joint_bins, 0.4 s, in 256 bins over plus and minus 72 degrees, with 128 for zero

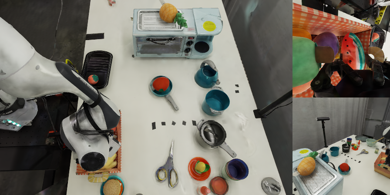R joints -10 21 -17 -135 43 118 -67, 377 -73 78, -14 64 -75, -6 75 65, 64. Camera 567 -390 919, 2 45 -89, 100 -5 0

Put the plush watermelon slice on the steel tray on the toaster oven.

128 128 128 128 128 128 128 28
